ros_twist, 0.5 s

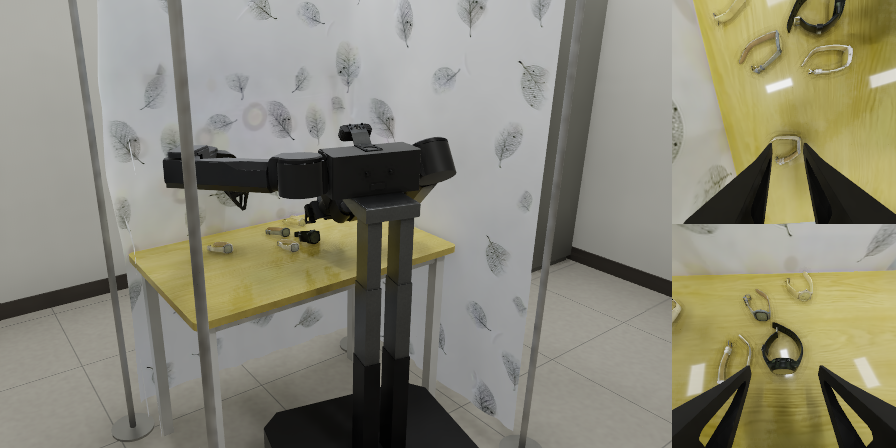R 514 13 100, 73 15 -67, 20 -98 -1, 75. L 598 258 153, 4 -25 -97, -99 -12 -1, 35. Base. Camera -1331 667 794, 87 -34 -34, -37 -93 0

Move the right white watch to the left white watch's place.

right_twist: {linear: {x: -0.001, y: 0.000, z: 0.008}, angular: {x: 0.00, y: -0.01, z: 0.00}}
right_gripper: {position: 0.076}
left_twist: {linear: {x: -0.001, y: 0.001, z: 0.002}, angular: {x: 0.00, y: 0.00, z: 0.00}}
left_gripper: {position: 0.036}
cmd_vel: {linear: {x: 0.000, y: 0.000}, angular: {z: 0.000}}
